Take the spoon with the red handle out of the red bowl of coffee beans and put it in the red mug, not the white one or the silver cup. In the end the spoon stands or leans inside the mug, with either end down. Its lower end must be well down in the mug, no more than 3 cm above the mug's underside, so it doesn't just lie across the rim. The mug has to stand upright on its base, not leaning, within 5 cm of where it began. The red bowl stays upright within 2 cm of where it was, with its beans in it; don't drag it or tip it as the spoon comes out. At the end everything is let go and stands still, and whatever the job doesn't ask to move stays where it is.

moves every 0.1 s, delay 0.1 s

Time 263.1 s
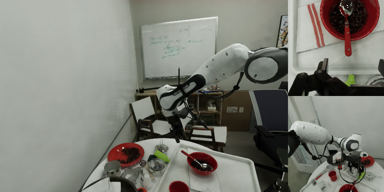C515 R543627442528594483451499413081e599514374

R510542492501499500474
R510539494502499501484
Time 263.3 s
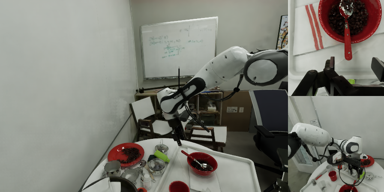C515 R545633441529594482451499413058e599516375

R508534495502499501491
R506524498
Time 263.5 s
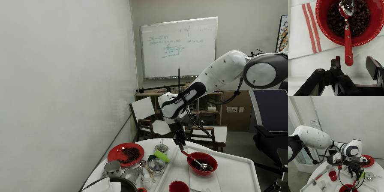C515 R546639439530594482451499413045e599518375

R506519499502499501493
R505516500502499501493
